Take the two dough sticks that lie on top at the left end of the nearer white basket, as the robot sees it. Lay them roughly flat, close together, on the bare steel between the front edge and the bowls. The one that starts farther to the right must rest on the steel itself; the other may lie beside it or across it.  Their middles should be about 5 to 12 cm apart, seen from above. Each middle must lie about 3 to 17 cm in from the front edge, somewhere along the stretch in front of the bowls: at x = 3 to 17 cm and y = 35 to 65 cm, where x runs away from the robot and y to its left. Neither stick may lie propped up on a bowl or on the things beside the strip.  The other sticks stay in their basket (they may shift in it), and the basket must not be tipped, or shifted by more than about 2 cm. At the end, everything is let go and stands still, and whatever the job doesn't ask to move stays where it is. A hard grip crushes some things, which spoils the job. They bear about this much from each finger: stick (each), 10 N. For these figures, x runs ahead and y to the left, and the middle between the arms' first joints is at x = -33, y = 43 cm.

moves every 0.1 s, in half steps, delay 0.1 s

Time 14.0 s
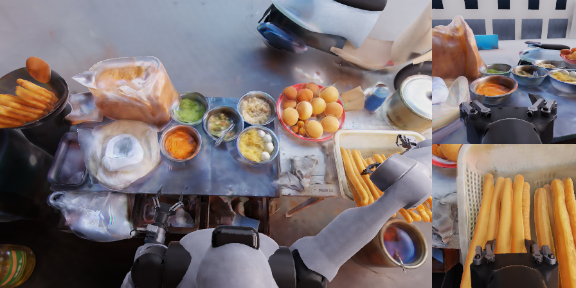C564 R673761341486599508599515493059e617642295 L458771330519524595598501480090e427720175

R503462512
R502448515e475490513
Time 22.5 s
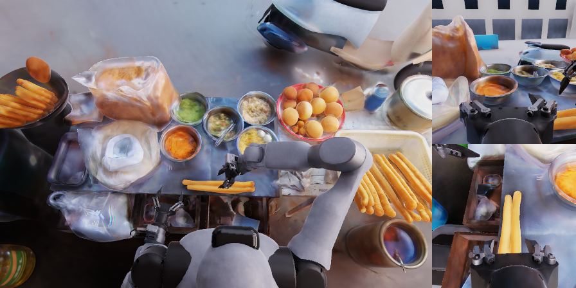C564 R508787342452587493497507600065e600658318 L458771330519524595598501480090e427720175

R496390498
R498434497
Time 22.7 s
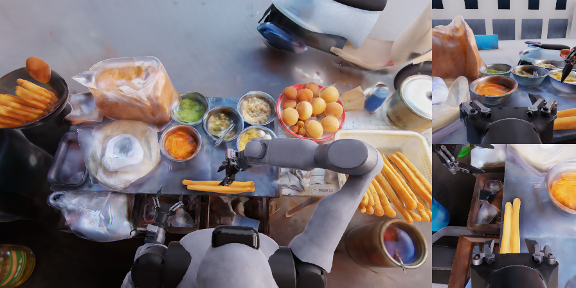C564 R508776342452587493497507600065e602652314 L458771330519524595598501480090e427720175

R499480498
R503502493
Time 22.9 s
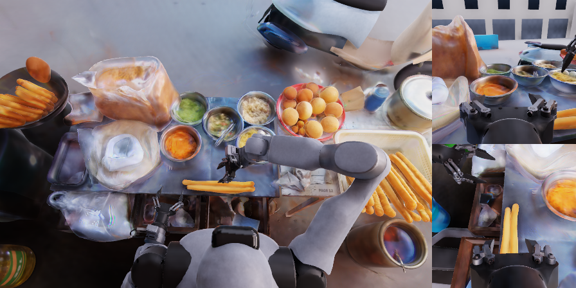C564 R507770343451587493497506600065e603648311 L458771330519524595598501480090e427720175

R501502495
R501502495
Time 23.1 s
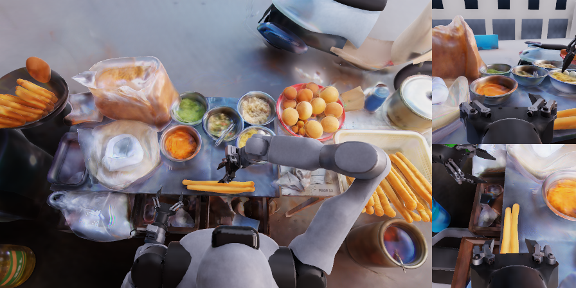C564 R507770342451587493496506600065e603648311 L458771330519524595598501480090e427720175

R502502496
hold
hold
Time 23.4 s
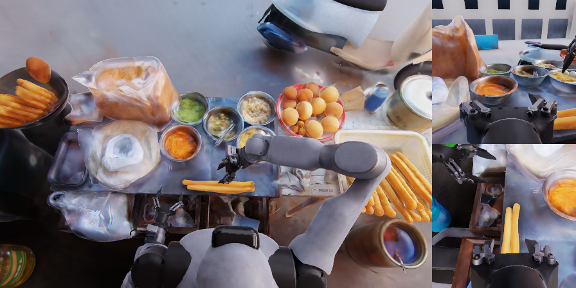C564 R507771342451587493496506600065e603648311 L458771330519524595598501480090e427720175

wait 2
R508502505501502497500e499496498
R532504518499508494500e500490493
R565504536501514490500e505480481
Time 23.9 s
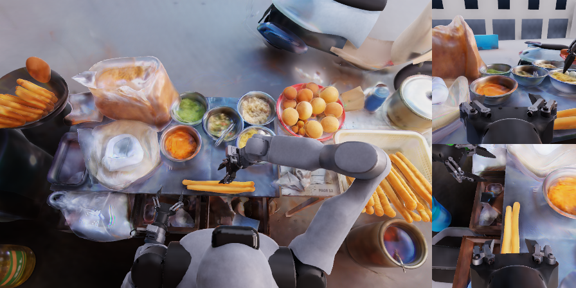C564 R509771342452588493498507600065e603648310 L458771330519524595598501480090e427720175

R601504556501522486500e510470471
R632500566499530482500e512464462
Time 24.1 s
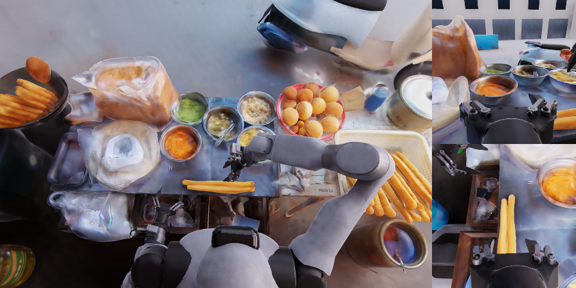C564 R517772346456590495504507600065e604645308 L458771330519524595598501480090e427720175

R661492572500536481500e515460454
R685482572500542481500e518456445
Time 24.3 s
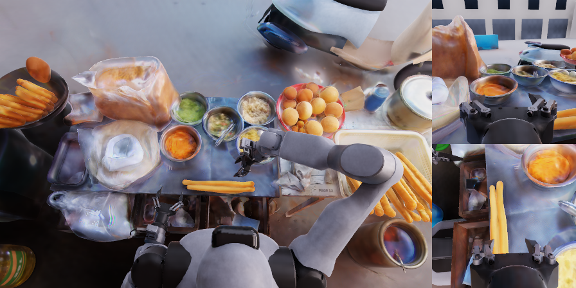C564 R531772352461592499516508598065e605642304 L458771330519524595598501480090e427720175

R704472565500546481500e520456439
R717460552501550483500e520456432
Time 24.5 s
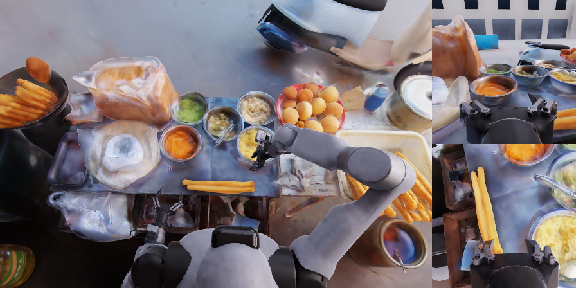C564 R551770359468595504531507595065e607637299 L458771330519524595598501480090e427720175

R726450535502554485500e521458427
R729442517504556488500e519462423
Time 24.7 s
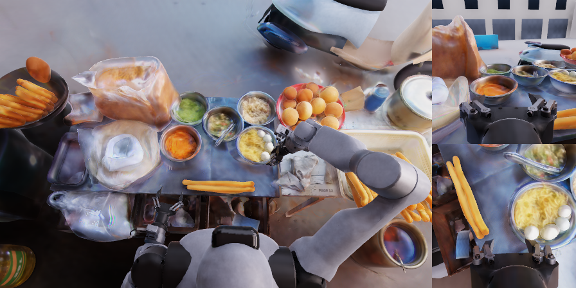C564 R573766363475596509548504587065e609633292 L458771330519524595598501480090e427720175

R724436497504556491500e519466423
R714434477504556495500e519474423
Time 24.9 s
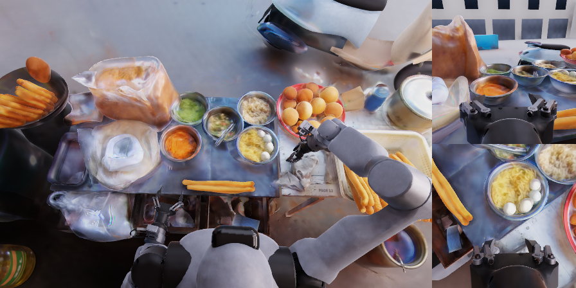C564 R596760364481597514565502576065e611629284 L458771330519524595598501480090e427720175

R699436463503554498500e519478426
R684442449504550500500e518484429
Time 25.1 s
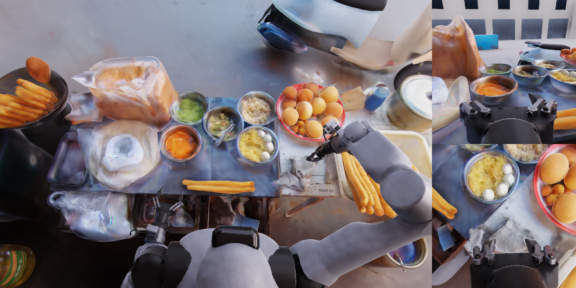C564 R617754361485597519579500561065e613627276 L458771330519524595598501480090e427720175

R661448442505546501500e516488432
R637456437507542503500e514492438
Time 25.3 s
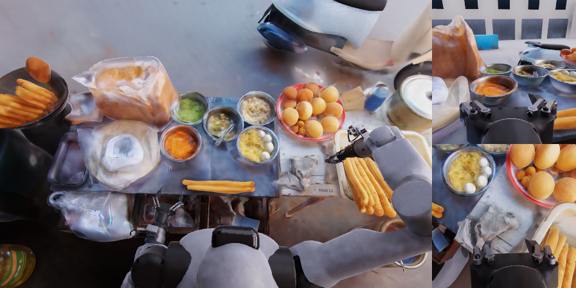C564 R635748355488597522588500547065e615625269 L458771330519524595598501480090e427720175

R611466441505536504500e513496448
R588474448505528504500e510498459
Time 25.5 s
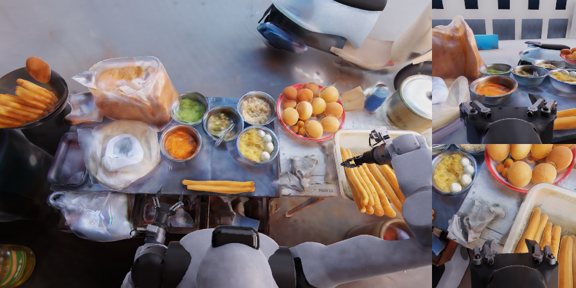C564 R648744348490596525594501533065e616624264 L458771330519524595598501480090e427720175

R564480462504520502500e508500470
R538488477503512501500e503500482
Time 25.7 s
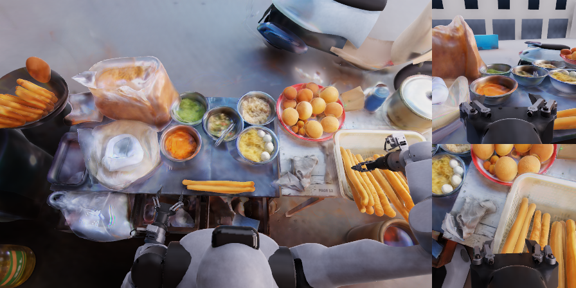C564 R656742343491596527597502525065e617624260 L458771330519524595598501480090e427720175

R514494492e500500493
R503498498
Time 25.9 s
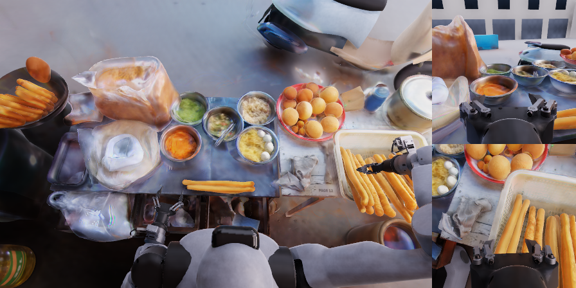C564 R659741341492596528598502521065e617624258 L458771330519524595598501480090e427720175

hold
hold
